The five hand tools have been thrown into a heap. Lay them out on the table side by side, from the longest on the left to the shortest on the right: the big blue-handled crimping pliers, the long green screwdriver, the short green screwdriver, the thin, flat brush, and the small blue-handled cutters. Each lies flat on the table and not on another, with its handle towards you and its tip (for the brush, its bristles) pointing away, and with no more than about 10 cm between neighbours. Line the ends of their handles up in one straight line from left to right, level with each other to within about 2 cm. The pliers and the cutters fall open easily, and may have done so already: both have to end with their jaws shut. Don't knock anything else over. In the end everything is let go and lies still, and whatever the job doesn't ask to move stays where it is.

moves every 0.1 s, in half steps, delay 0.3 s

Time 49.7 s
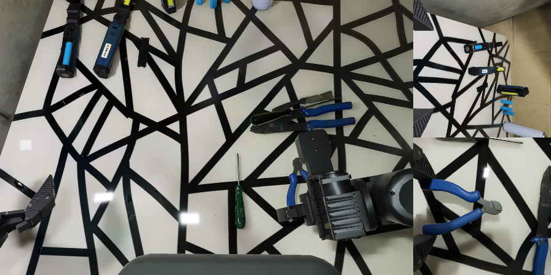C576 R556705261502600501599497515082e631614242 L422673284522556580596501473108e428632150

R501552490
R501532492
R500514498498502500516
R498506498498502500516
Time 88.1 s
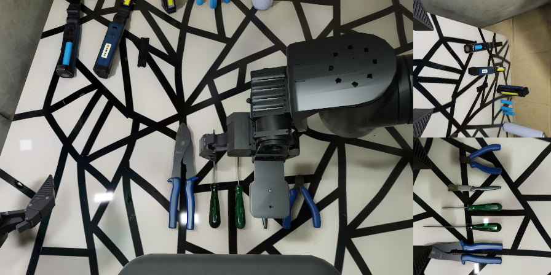C576 R522675285500600500400500500108e605581277 L422673284522556580596501473108e428632150

hold
hold
hold
hold
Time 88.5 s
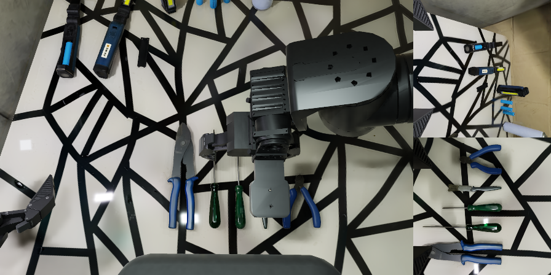C576 R522675285500600500400500500108e605581277 L422673284522556580596501473108e428632150

hold
hold
hold
hold
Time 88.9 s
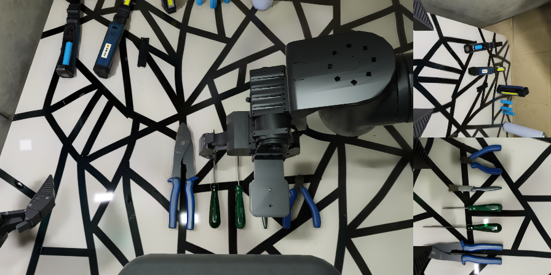C576 R522675285500600500400500500108e604581277 L422673284522556580596501473108e428632150

hold
hold
hold
hold
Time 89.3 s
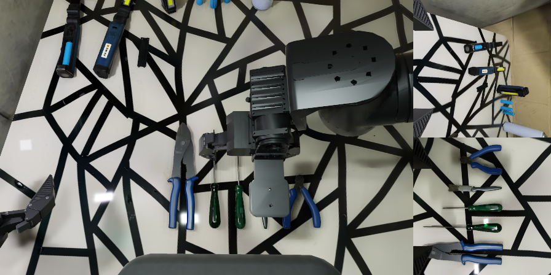C576 R522675285500600500400500500108e604581277 L422673284522556580596501473108e428632150

done
